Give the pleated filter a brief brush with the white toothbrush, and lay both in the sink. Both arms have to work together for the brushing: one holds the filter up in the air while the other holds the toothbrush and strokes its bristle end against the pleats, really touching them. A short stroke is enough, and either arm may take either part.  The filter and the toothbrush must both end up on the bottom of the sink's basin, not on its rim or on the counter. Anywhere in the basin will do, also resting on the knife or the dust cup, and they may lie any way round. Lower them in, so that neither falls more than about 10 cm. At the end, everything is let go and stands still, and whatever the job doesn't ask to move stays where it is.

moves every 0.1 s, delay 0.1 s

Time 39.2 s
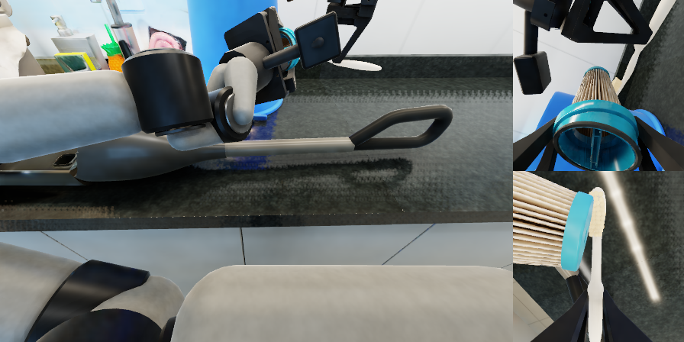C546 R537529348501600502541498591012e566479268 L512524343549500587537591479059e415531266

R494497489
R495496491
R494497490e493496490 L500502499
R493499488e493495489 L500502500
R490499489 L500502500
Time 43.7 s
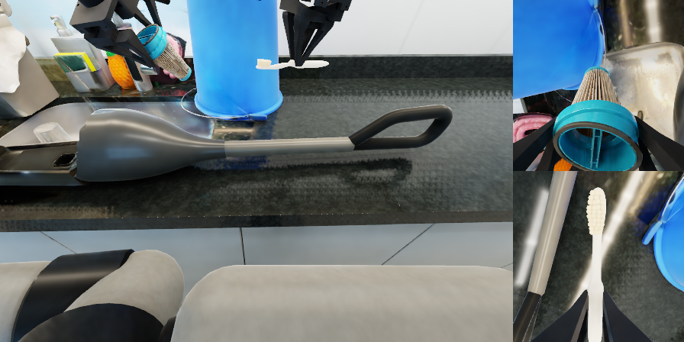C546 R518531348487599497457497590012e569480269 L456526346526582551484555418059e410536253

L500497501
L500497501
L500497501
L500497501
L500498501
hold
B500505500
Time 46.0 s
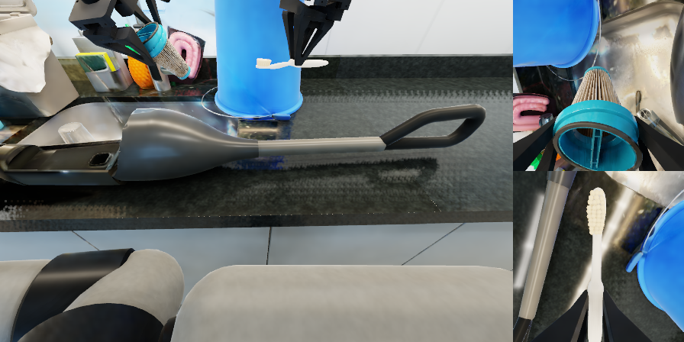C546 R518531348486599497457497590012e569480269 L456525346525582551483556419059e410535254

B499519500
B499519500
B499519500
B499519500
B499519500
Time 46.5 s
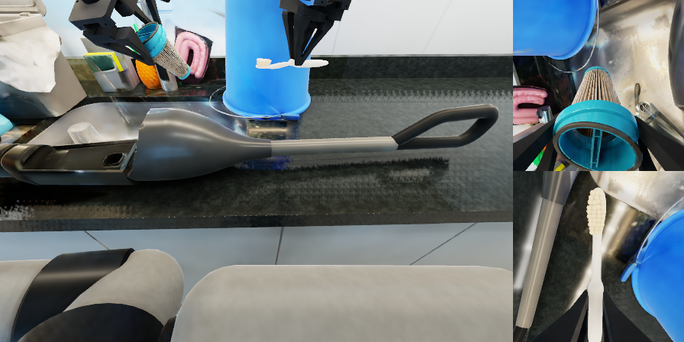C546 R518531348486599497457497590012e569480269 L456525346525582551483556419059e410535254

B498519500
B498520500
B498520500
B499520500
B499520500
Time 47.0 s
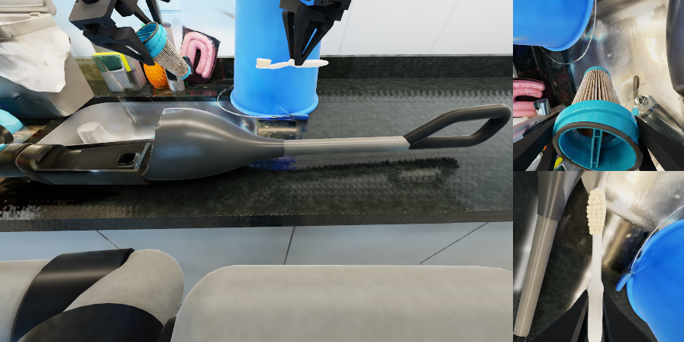C546 R518531348486599497457497590012e569480269 L456525346525582551483556419059e410535254

B499519500
B499519500
B499519500
B498519500
B498519500
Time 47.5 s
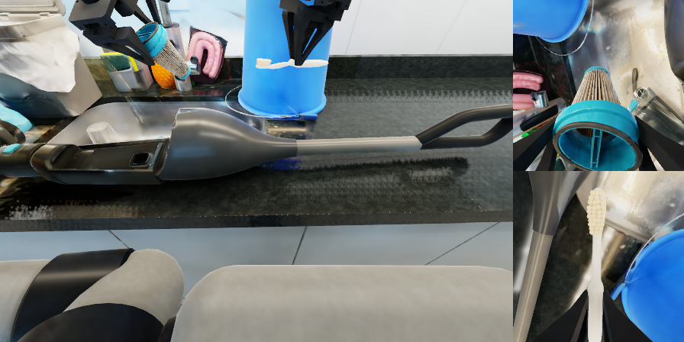C546 R518531348486599497457497590012e569480269 L456525346525582551483556419059e410535254

B498520500
B499520500
B499520500
B499520500
B499519500
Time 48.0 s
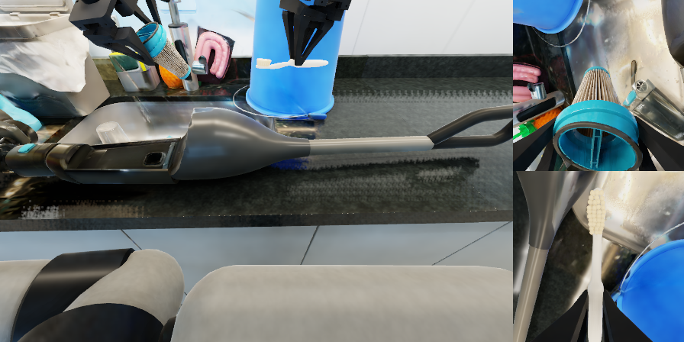C546 R518531348486599497457497590012e569480269 L456525346525582551483556419059e410535254

B499519500
B499519500
B498519500
B498519500
B498519500
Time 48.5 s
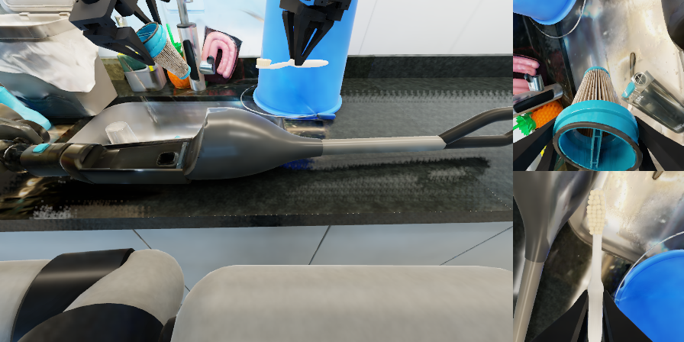C546 R518531348486599497457497590012e569480269 L456525346525582551483556419059e410535254

B499519500
B499520500
B499520500
B499520500
B499520500
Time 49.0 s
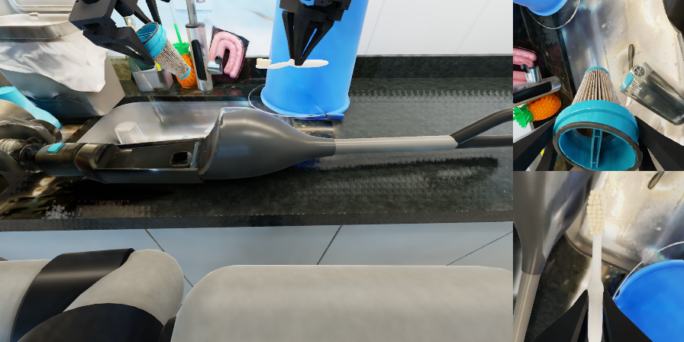C546 R518531348486599497457497590012e569480269 L456525346525582551483556419059e410535254

B499519500
B498519500
B498519500
B498519500
B499520500
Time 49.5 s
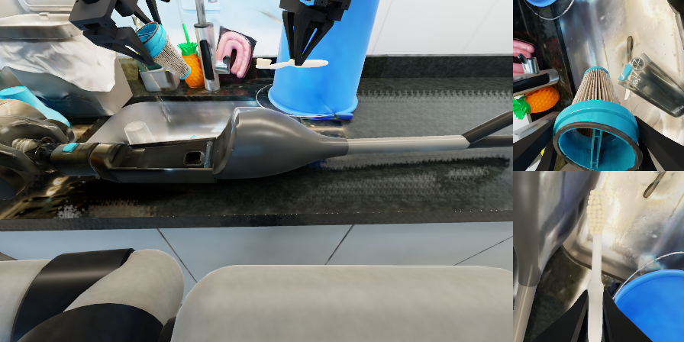C546 R518531348486599497457497590012e569480269 L456525346525582551483556419059e410535254

B499520500
B499520500
B499519500
B499519500
B499514500
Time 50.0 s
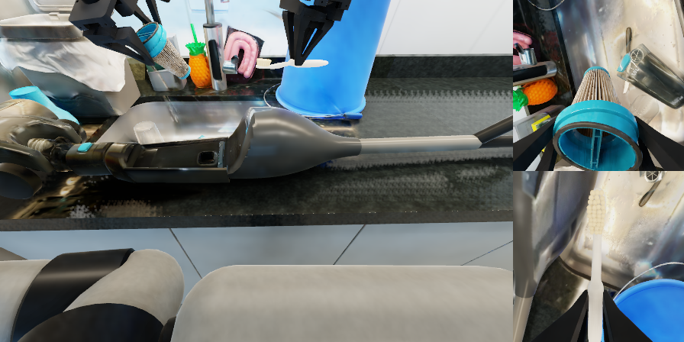C546 R518531348486599497457497590012e570480269 L456525346525582551483556419059e410535254

B499509500
B499505500
hold
hold
hold
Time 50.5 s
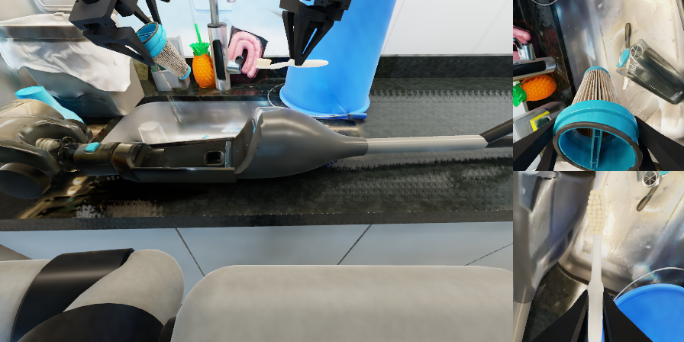C546 R518531348486599497457497590012e569481270 L456525346525582551483556419059e410535254

hold
R495511505
R491521510499499501490
R486530513
R486535515499499501490
R488529513
R491531511499500501490
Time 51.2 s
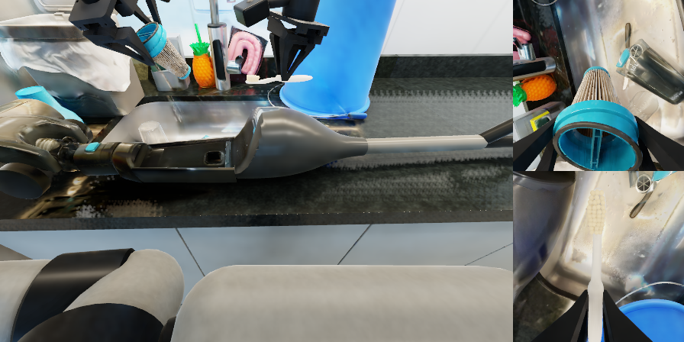C546 R512543353484599497456496589012e567484276 L456525346525582551483556419059e410535254

R492535511
R493539510
R495540506
R497539504
R499539502
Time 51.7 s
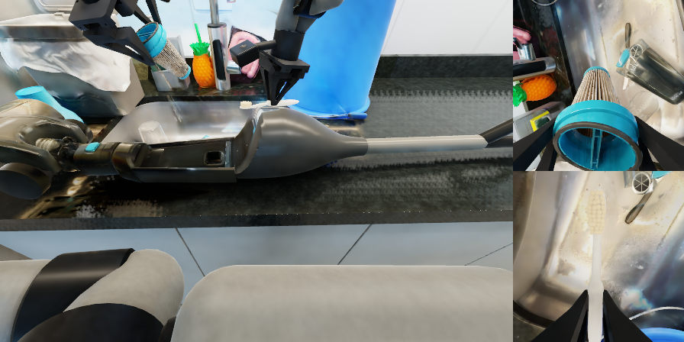C546 R509559358482598498457494590012e566490284 L456525346525582551483556419059e410535254

R498540501
R496541498e504517515
R497541498e505518515
R498541498
R498539500
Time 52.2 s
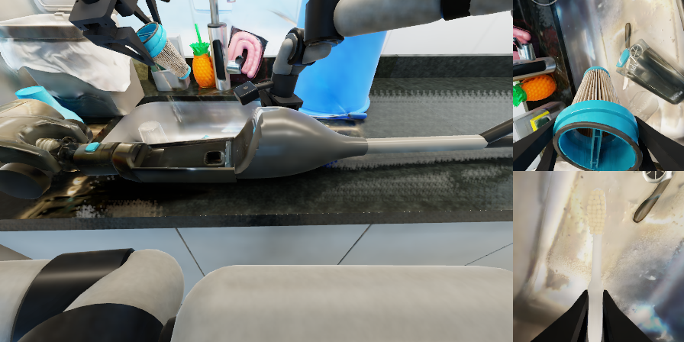C546 R509578359482598497457495590012e566497290 L456525346525582551483556419059e410535254

R498539499
R499541499
R498541500
R498531500
R499527500
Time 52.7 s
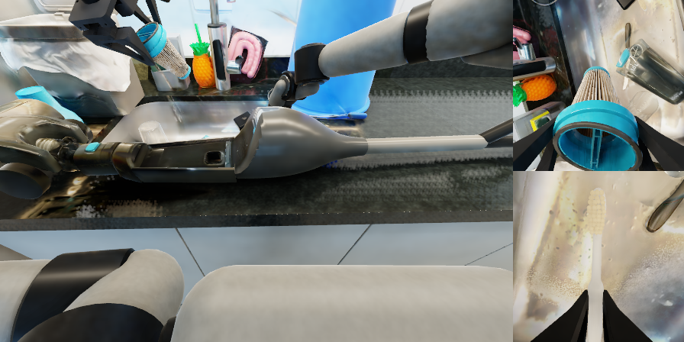C546 R508596359483598496456496590012e565505296 L456525346525582551483556419059e410535254

R500526501
R500519502
R501513499
R500505501501500500527 Le498497497
R500502501501500500527 Le498497497
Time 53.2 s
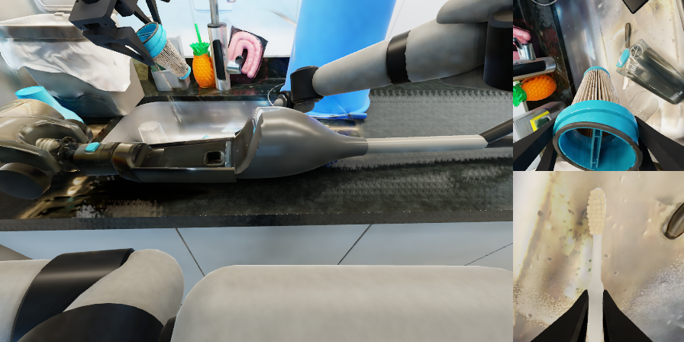C546 R508603359482598496456495590015e565509298 L456525347525583551483555418059e410535254

R500502500500499500522 L501497498
R501502500500499500505 L501496499
L500504501
L500504501
hold
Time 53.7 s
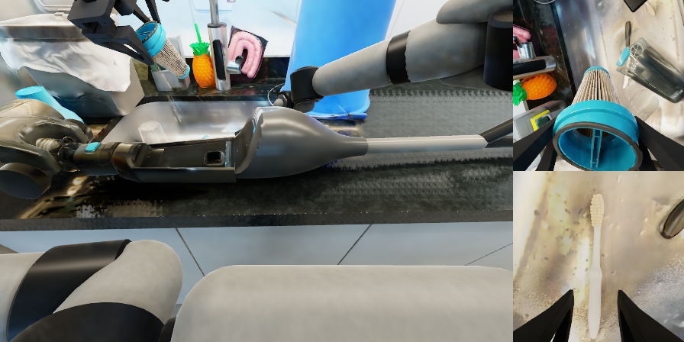C546 R508603359482598497456495590037e565509298 L456525347525582551483555419059e409534253

R501487499
R501473499
R502462501 L500502500
R499459500
R498465498e508487490
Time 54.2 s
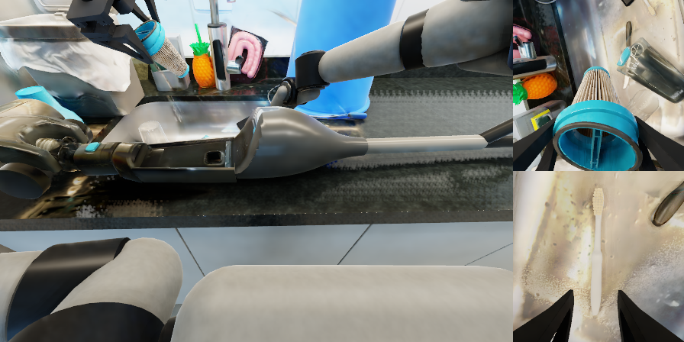C546 R509592360483599497456495590037e566504295 L456524347525582551483556419059e409534253

R500465498e508488491
R503465498
R503463500
R500461499
R499461498
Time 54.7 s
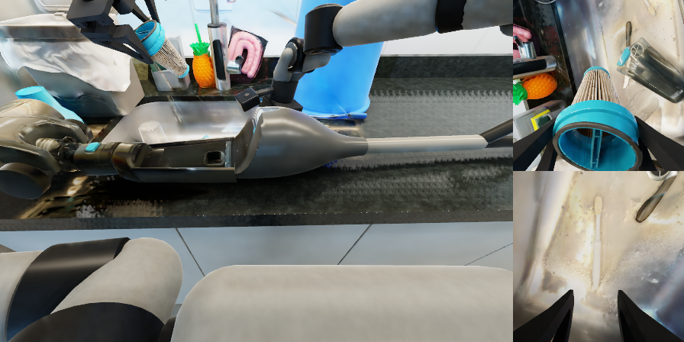C546 R510575359483599497456495590037e568497290 L456524347525582551483556419059e409534253

R500463498
R500463499
R500462498
R500462499
R504461499500502500500 L504501500498501502490
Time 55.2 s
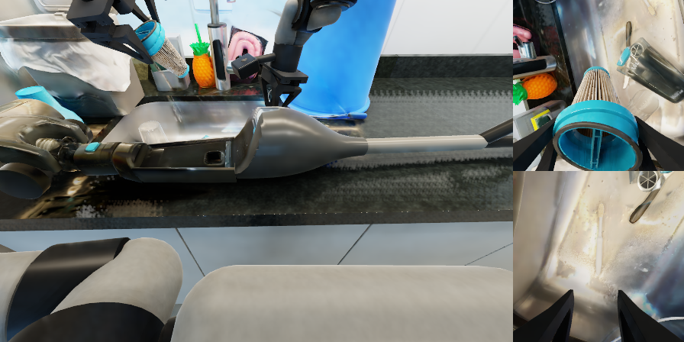C546 R510557357484599496455496589037e568491285 L456524347525582551483556419059e410533254

R507462497 L508501500496501504490
R508463497500502500500e506492490 L510500501495501505490
R516467495501504499500e510492487 L514500501493501506490
R524472494501506498500 L514500502491500507490
R526474493500506498500 L515499502491501508490e509466511
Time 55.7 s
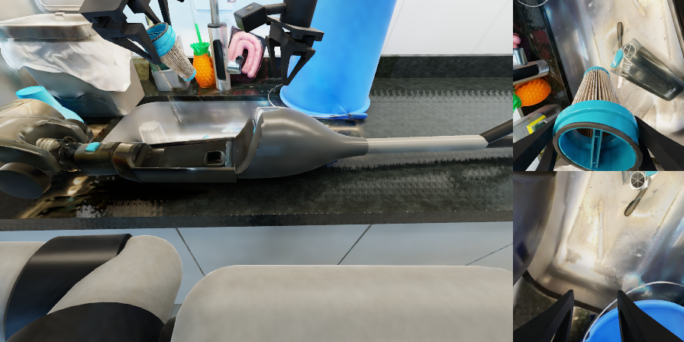C546 R516540356485599498460496592037e571486279 L461525347519588543477547414059e412526258

R528480491500506497500 L517499502491501508490e512462511
R531485489500507497500 L520495500492501509490
R532487488500508497500 L522494500492502510490
R532487489500508497500 L518500502490501510490
R532487488500507497500 L516501503489500510490e525459510
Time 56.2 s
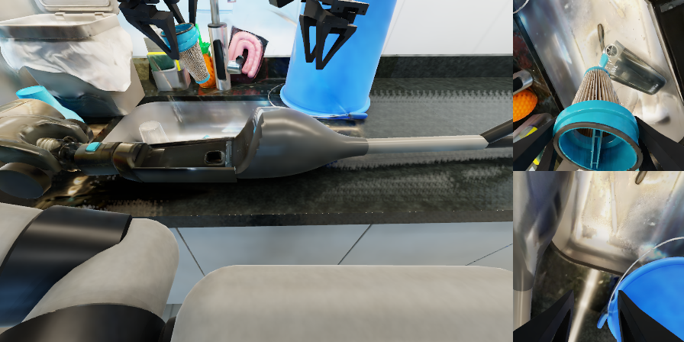C546 R531532352491600500471497596037e576483270 L469525348507596528470528409059e419509264

R532489488500507497500 L518500502490501510490e529457507
R533489488500508497500 L522499503492502510490
R534489488500508497500 L527501506492502509490
R533489489500507497500 L525508506490501509490
R530490490500507497500e501496481 L525517508492500508490e539472513
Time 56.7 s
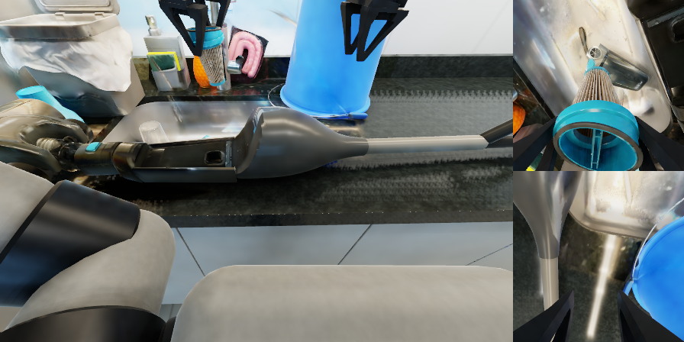C546 R547527347496600500483499599037e580481261 L480526349493599512466509406059e433494269

R526491491500506497500e498496483 L524523511495500505490e536477511
R519490492500505498500 L522521511497500504490
R513491494501503499500 L520513507498502503490
R507495496 L514511508
R504499498 L511514507e515496506
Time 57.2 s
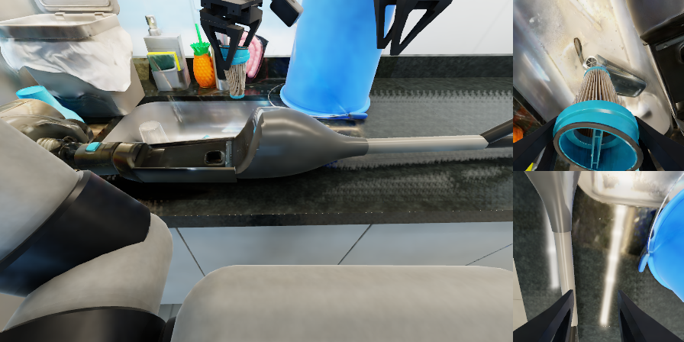C546 R556525343500600500490500600037e580479255 L489534353487599506465501406059e445487274

L510514505e514495505
L507511505
Re492497498 L508506503
Re491497498 L507506503
R497498501 L506505503
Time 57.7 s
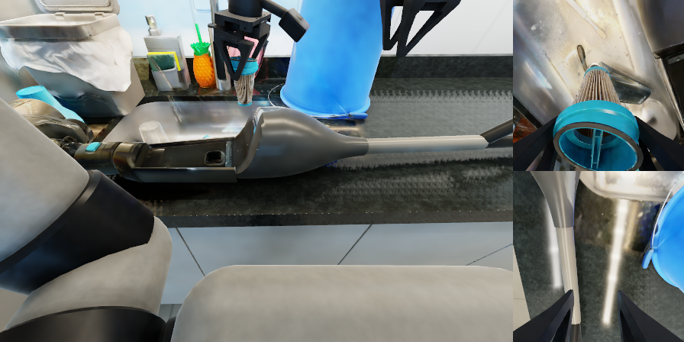C546 R559526342501600498492502600037e580479254 L493539355487599505465500406059e449486277

R495498501 L505505504
L505506504
L505506503
L504505502
L502503502
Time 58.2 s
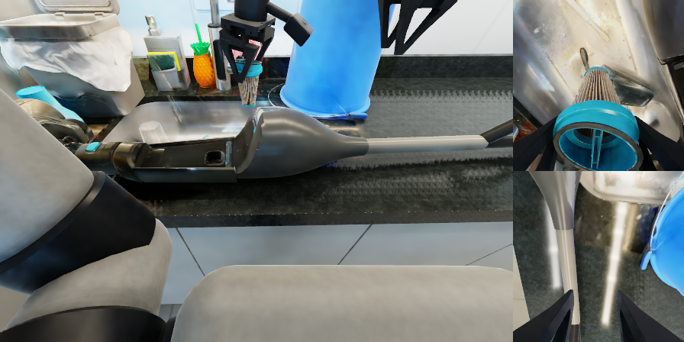C546 R557525343500600500490500600037e579479254 L494540356487599505465501406059e450486278

L501502502
L501501501
L501501501
L501502501
L501502501
hold
